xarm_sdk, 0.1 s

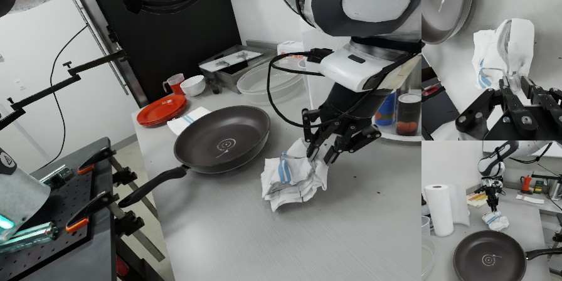R 593 -242 95, -37 29 -88, 69 -55 -47, 25. Camera 347 -533 429, 17 84 -52, 86 -38 -34
arm.set_servo_cartesian([592.9, -241.7, 95.1, -151.8, -0.1, 51.7])
arm.set_gripper_position(246)

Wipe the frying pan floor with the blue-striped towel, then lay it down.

arm.set_servo_cartesian([565.0, -208.1, 169.3, -153.4, -1.0, 59.0])
arm.set_gripper_position(3)
